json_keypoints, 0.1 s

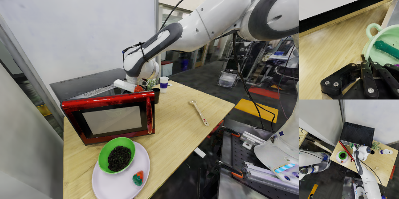R 725 209 131, 11 38 -92, 92 31 23, 6. Camera 324 505 502, 50 -68 -54, -81 -58 -1
{"arm": {"points": [712.8, 163.5, 241.0, 713.6, 204.9, 127.7, 737.4, 212.9, 133.7]}}

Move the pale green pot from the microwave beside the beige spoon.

{"arm": {"points": [685.6, 139.1, 252.8, 681.6, 183.2, 140.8, 698.9, 192.2, 145.6]}}
